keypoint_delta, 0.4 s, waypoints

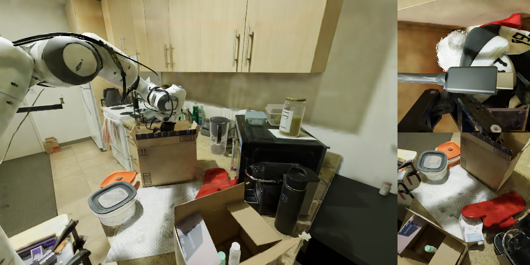R -211 401 829, -34 94 3, 94 34 9, 62. Camera 611, 0 36 93, 100 0 0

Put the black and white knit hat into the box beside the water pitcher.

R508508517528508515454485511
